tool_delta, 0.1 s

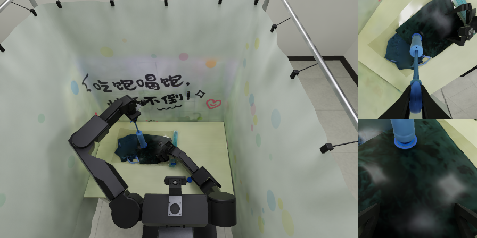R -156 1315 619, -61 68 41, 55 -2 84, 99. L -297 1001 681, -1 100 -2, 71 0 -70, 13. Camera 1358, -2 83 56, 100 2 0

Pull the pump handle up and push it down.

R471500508500493501500 L500500510501501500487
